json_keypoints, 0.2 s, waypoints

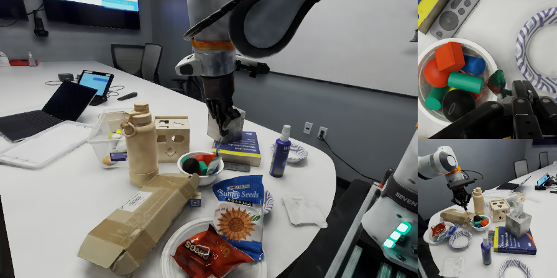R 409 160 216, 1 -29 -96, -97 24 -8, 3. Camera 69 566 444, 63 -64 -43, -69 -72 6
{"arm": {"points": [407.5, 194.3, 331.0, 420.1, 157.1, 217.0, 397.7, 162.6, 215.1]}}

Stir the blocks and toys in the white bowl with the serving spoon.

{"arm": {"points": [372.6, 195.2, 324.8, 398.4, 151.2, 215.7, 379.4, 155.9, 211.2]}}
